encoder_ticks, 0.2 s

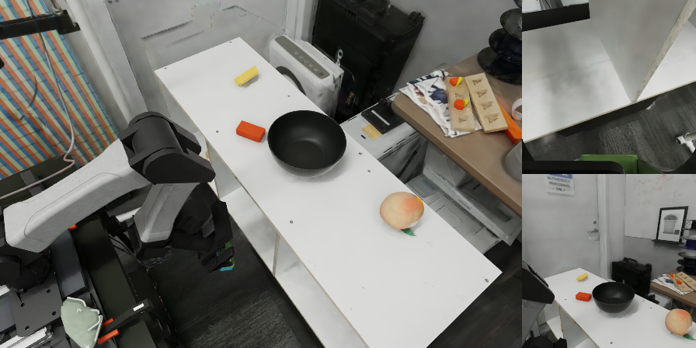R joints -4 164 39 81 13 9, 325 -53 97, 69 -27 -68, -32 -95 5, 60. Camera 247 -348 897, 30 47 -83, 85 -53 0
2005,3914,2496,2969,2191,2145,60

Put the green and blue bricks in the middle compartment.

1978,4000,2612,3020,2124,2101,19
